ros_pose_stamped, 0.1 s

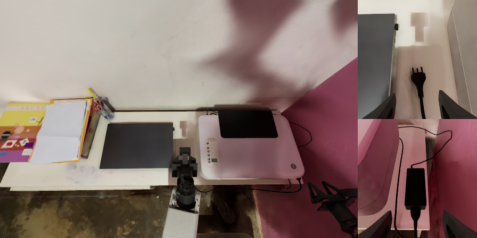R 506 -284 108, 86 0 -51, 0 -100 -1, 58. L 631 272 96, 72 -1 -69, -1 -100 1, 49. Camera 493 300 804, 43 -1 -90, -2 -100 0
right_pose: {position: {x: 0.5063, y: -0.2839, z: 0.1079}, orientation: {x: -0.870, y: 0.001, z: -0.493, w: 0.002}}
right_gripper: {position: 0.0577}
left_pose: {position: {x: 0.6314, y: 0.2720, z: 0.0964}, orientation: {x: 0.920, y: -0.005, z: 0.391, w: 0.006}}
left_gripper: {position: 0.0489}

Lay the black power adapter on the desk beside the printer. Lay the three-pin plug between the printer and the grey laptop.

finished: true
